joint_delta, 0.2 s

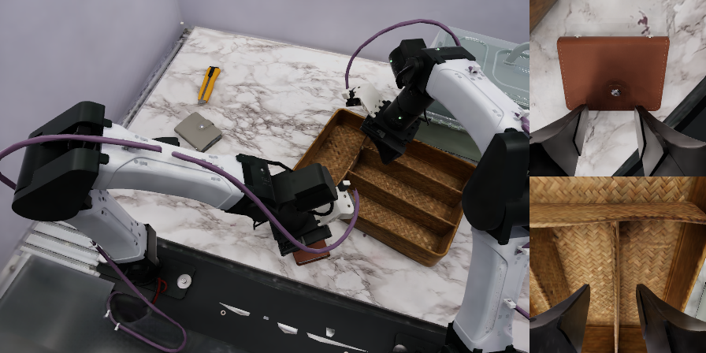R joints 24 126 113 -70 -11 -50, 393 -123 83, 2 23 -97, 96 -26 -4, 46. L joints -64 87 50 -26 -3 -5, 151 27 48, 26 -38 -89, -84 -55 0, 46. Camera -119 0 714, 49 16 -85, 30 -95 -1

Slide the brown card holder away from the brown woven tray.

R497493447561497501499 L497505492529501497500
